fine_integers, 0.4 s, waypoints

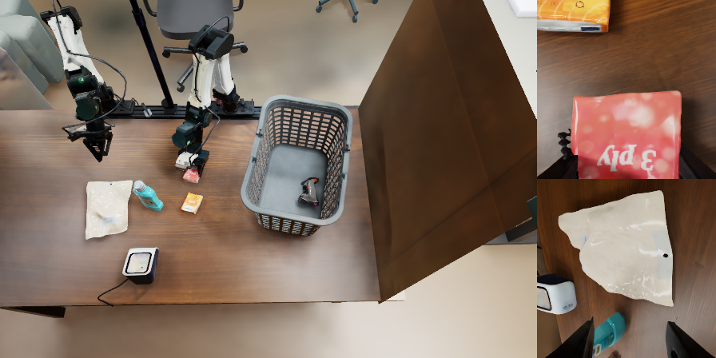R 288 -181 139, 66 1 -75, -75 -1 -66, 45. L 294 121 17, 53 -14 -83, -27 -96 -1, 50. Camera 919 392 1192, -45 1 -89, 0 100 1
28835,-18081,13923,-18156,17861,-6756,4462,29402,12086,1747,29121,-4082,8811,5046

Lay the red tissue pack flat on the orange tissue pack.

28806,-18122,13878,-18156,17811,-6846,4566,29404,12143,5236,29184,-4021,8735,4550
